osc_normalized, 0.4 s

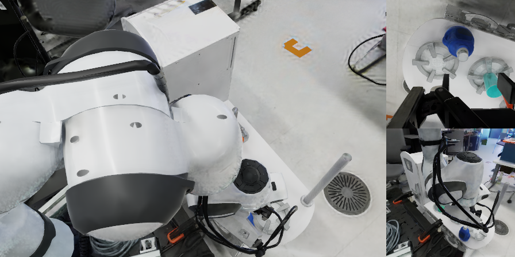R 510 -134 207, 20 7 -98, -36 93 -1, 66. Camera 225 -308 1113, 27 45 -86, 86 -51 0

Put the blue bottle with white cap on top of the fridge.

[0.020, -0.025, -0.043, -0.010, 0.002, 0.032, -0.50]
